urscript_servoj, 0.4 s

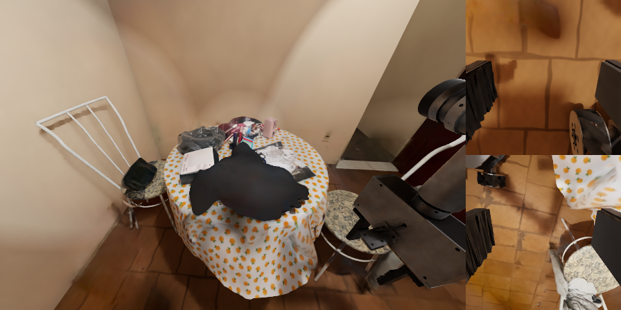R joints 62 36 5 -116 109 103 -9, 507 -281 147, 0 0 -100, 99 16 0, 72. L joints 69 101 -101 -81 12 44 -17, 404 447 -398, 23 1 -97, -2 -100 -1, 72. Base. Camera 364 0 510, 80 1 -60, 2 -100 0
servoj([1.0860, 0.6348, 0.0798, -2.0176, 1.9038, 1.8039, -0.1582]) # right
rq_move(0) # right
servoj([1.2119, 1.7590, -1.7672, -1.4142, 0.2178, 0.7740, -0.2965]) # left
rq_move(0) # left
set_base([0.000, 0.000, 0.0000])

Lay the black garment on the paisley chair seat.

set_base([0.017, -0.011, 0.0235])
